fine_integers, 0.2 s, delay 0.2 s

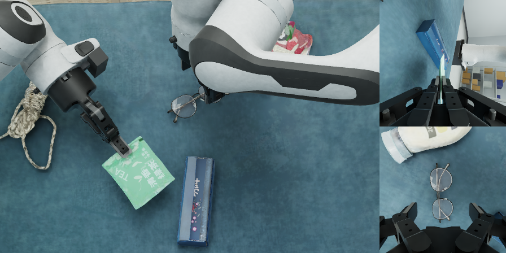R 607 -27 87, 1 -1 -100, -89 -47 -1, 80. L 474 119 95, -69 -61 -39, -33 -22 92, 3. Camera 105 15 885, 45 -2 -89, -5 -100 0
60743,-2679,8726,26884,-16237,184,8047,47358,11859,9502,18084,-8799,-5112,268

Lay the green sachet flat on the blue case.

61071,-1868,9603,26728,-16447,16,8064,43332,6389,9474,18128,-5117,-3441,22
